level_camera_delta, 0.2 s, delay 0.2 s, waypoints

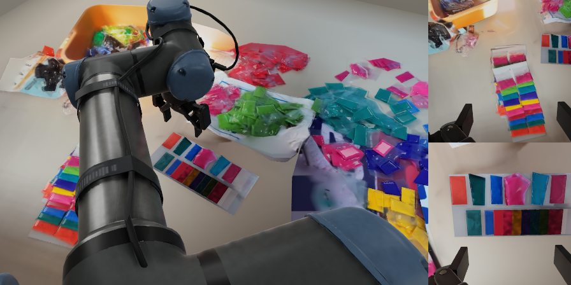R -77 587 506, 1 100 0, 84 -1 -54, 88. L -423 332 406, 19 87 46, 90 4 -44, 88. Camera 770, 0 79 62, 100 0 0

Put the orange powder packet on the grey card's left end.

done
